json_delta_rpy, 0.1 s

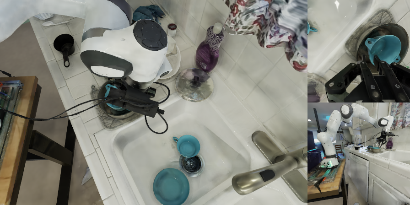R 661 5 290, -19 14 -97, -93 28 22, 19. Camera 713 -328 896, 3 45 -89, 100 -6 0

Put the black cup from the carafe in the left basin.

{"arm": {"position": {"x": 0.7, "y": 7.9, "z": 18.7}, "rotation": {"roll": 0.8, "pitch": -1.6, "yaw": -5.2}, "grip": 0.46}}
